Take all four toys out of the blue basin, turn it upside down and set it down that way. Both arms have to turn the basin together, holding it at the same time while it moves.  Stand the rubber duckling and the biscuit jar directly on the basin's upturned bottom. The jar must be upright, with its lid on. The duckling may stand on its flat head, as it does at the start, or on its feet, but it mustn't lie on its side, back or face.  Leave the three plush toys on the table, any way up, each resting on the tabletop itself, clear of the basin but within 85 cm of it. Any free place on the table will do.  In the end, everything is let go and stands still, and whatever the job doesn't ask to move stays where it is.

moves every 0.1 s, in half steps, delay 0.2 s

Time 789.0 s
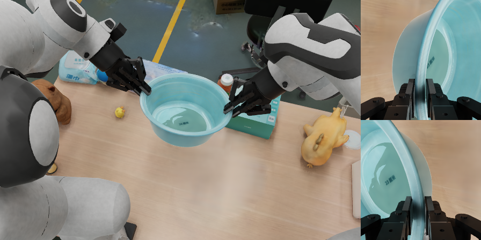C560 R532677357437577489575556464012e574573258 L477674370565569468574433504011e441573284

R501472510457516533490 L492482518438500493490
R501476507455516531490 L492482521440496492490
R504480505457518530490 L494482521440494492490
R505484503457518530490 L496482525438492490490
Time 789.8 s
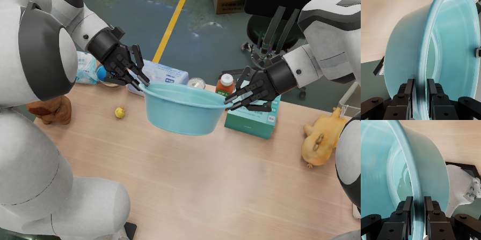C560 R531671358414544475548555431011e568575277 L476669372572541444568441543013e441576311

R508484509456530528490 L496498522441484493490
R507484508454530527490 L494498521441484496490
R508486506454532527490 L494498521442484498490
R507486502454532527490 L494498521441484499490
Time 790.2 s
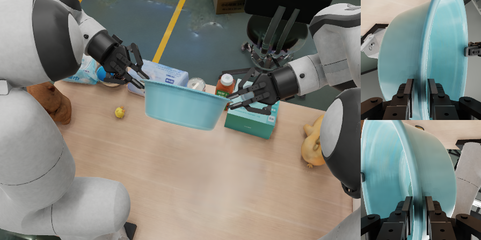C560 R531670359406528479532544416012e567577284 L476669373577526442563453562014e440579320

R506486498453534525490 L494498521442484500490
R505486496453534525490 L494498521443484502490
R503486495452536524490 L494498521444482503490e482524543
R505484493452536524490 L494496521443482505490e482522534
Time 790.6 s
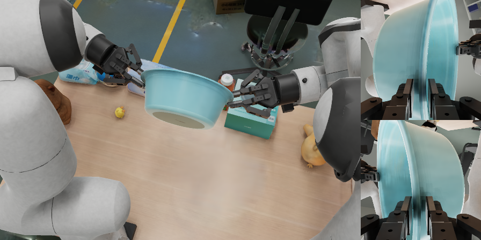C560 R531670361402514488516528405014e567579288 L476668375582514444557471577014e439582326

R503484492450534522490 L495496518444482506490
R504484489452534521490 L495498515444482506490
R505482488451534519490 L496498514447480509490
R505480488451536517490 L498498513447480509490
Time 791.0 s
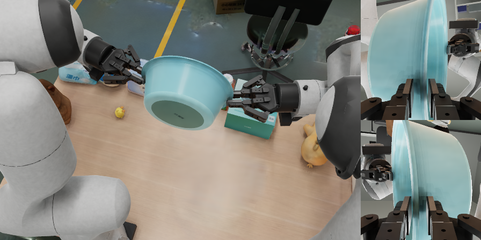C560 R531671362400504501499506400015e568579288 L476668378587505450550494586015e437583328

R504478486449536515490 L498500513450480512490
R503476482451536514490 L496500514451478514490
R500476479450536512490 L496498514454478517490
R499474477450534512490 L496498514453478520490
